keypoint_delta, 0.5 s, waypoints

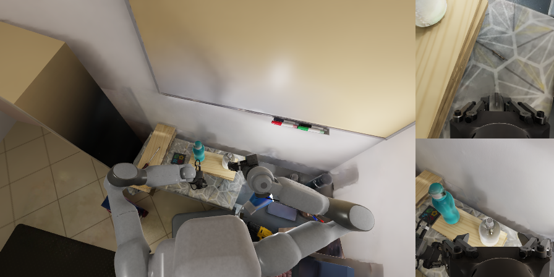R 135 984 353, -15 82 55, 96 0 26, 89. L -35 1330 307, 36 93 1, 3 0 -100, 22. Camera 1342, -1 90 43, 100 2 0

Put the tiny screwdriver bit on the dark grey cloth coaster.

L501502501500500523501500479
